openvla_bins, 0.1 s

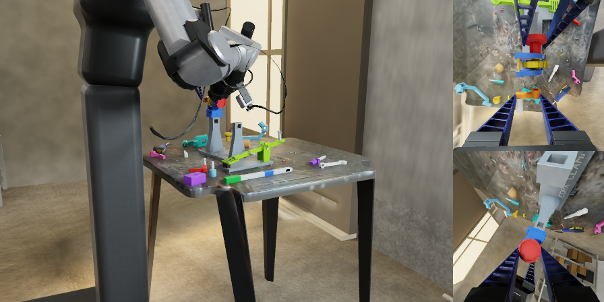R -20 -165 1374, -13 47 88, -76 52 -39, 41. L -67 -193 1465, 18 98 0, -82 15 -55, 48. Camera 325, 0 -98 -22

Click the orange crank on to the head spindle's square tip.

128 128 128 128 128 128 0 129 128 127 128 128 128 10
